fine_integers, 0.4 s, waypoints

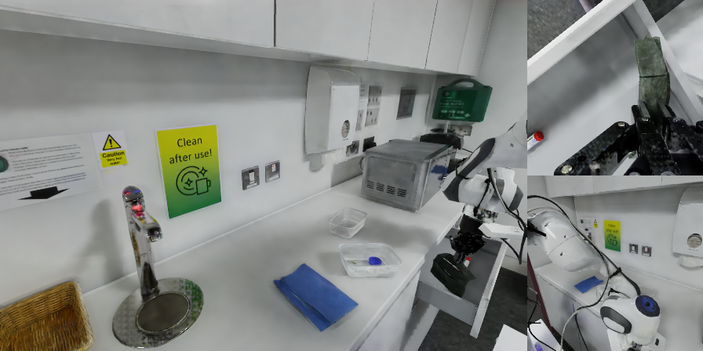R 319 -363 -28, 7 15 -99, 51 84 16, 12. Camera 141 643 539, 75 -58 -32, -61 -79 0
31896,-36283,-2787,8345,29939,2487,1234

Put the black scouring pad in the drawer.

33384,-39763,-9069,8059,29764,2638,10
